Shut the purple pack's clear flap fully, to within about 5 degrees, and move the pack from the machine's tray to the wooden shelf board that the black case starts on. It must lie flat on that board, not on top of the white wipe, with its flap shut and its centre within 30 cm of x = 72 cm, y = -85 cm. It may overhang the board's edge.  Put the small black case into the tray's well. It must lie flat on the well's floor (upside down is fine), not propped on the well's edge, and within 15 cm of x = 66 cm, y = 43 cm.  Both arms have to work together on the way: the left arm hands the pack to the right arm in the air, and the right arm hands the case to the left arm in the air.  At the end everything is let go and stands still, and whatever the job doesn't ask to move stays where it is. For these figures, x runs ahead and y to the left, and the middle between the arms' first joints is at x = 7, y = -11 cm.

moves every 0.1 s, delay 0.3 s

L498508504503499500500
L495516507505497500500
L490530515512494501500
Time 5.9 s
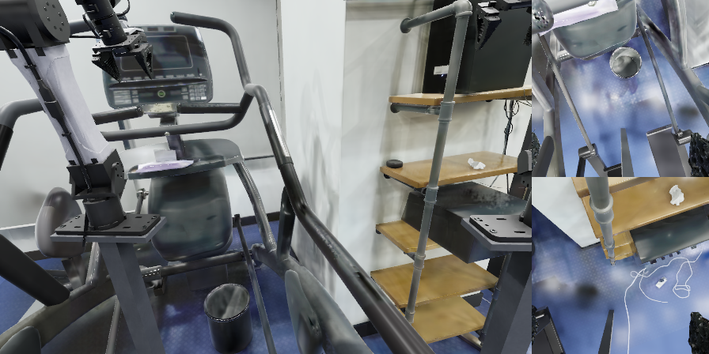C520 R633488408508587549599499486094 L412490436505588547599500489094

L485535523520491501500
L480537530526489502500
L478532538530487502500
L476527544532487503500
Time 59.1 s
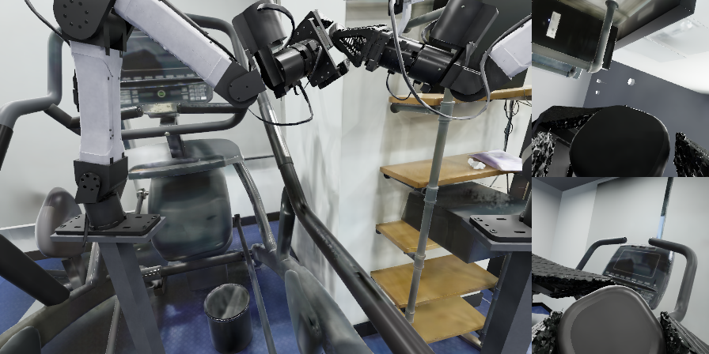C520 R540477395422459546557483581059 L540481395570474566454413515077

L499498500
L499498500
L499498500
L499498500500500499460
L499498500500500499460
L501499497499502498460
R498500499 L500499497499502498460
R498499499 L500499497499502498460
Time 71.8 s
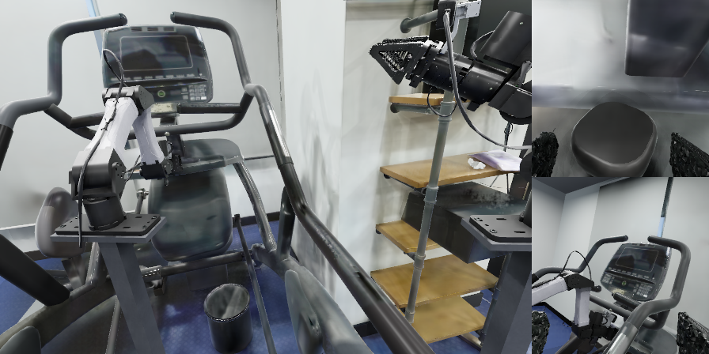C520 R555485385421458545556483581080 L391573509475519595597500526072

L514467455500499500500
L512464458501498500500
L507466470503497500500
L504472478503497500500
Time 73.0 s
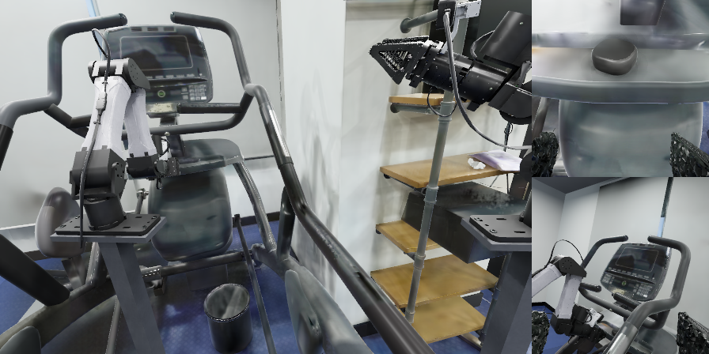C520 R555485385421458545556483581080 L398569482477532592597501524072

L499493500503499500500
L499497500
hold
hold
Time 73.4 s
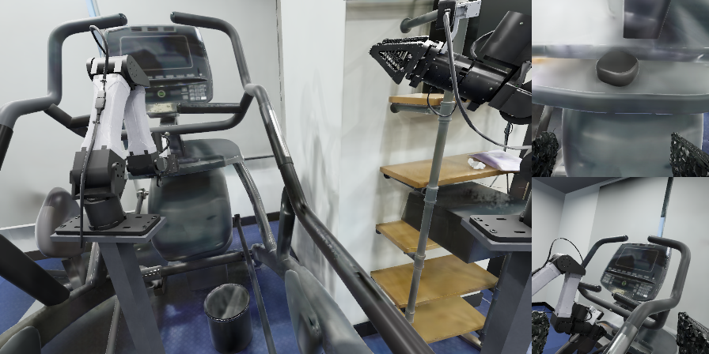C520 R555485385421458545556483581080 L398565482475528593597500526072

hold
hold
hold
hold
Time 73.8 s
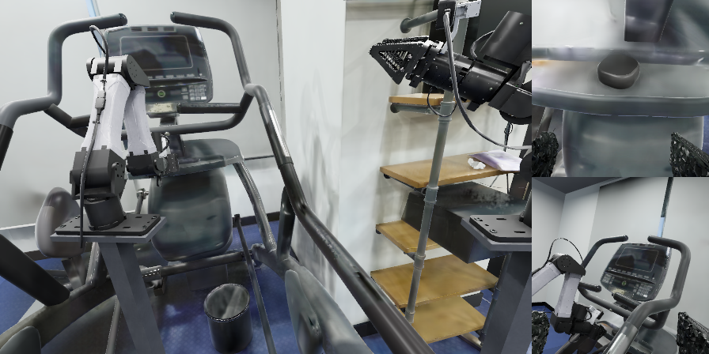C520 R555485385421458545556483581080 L398565482475527593596500526072

hold
hold
hold
hold
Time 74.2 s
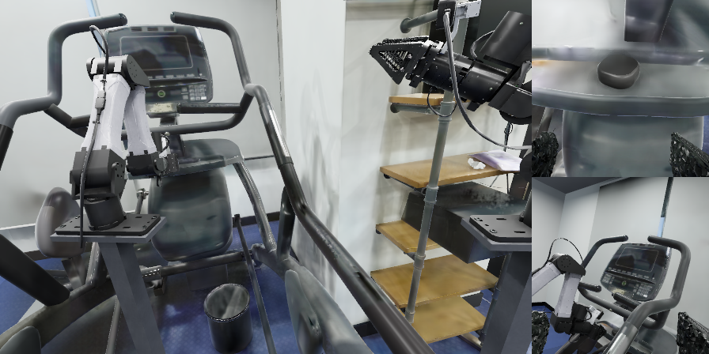C520 R555485385421458545556483581080 L398565482475527593596500526072

hold
hold
hold
hold
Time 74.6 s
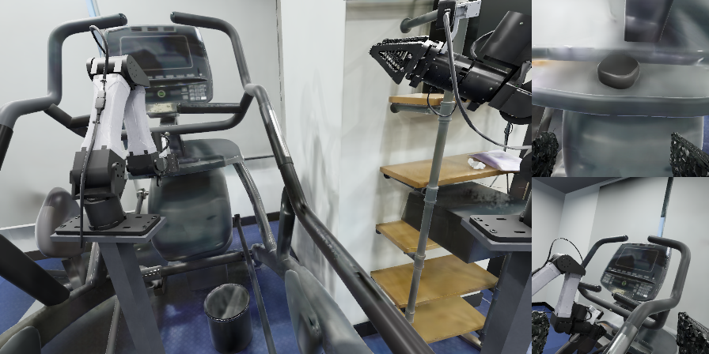C520 R555485385421458545556483581080 L398565482475527593596500526072

done
